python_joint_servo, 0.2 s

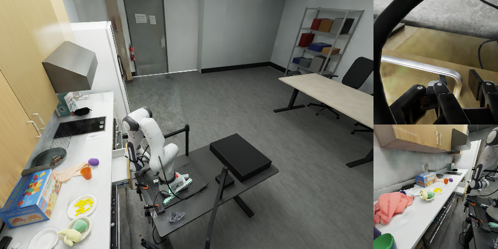R joints -63 26 -1 -163 -4 209 -55, 192 -356 76, 18 -29 -94, 12 96 -27, 33. Camera 318 881 1377, -40 -71 -58, -87 49 0
arm.servo_j([-1.101, 0.451, -0.009, -2.852, -0.068, 3.650, -0.951])
arm.gripper.move(0.033)

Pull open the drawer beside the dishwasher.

arm.servo_j([-1.075, 0.424, -0.031, -2.874, -0.038, 3.634, -0.958])
arm.gripper.move(0.034)
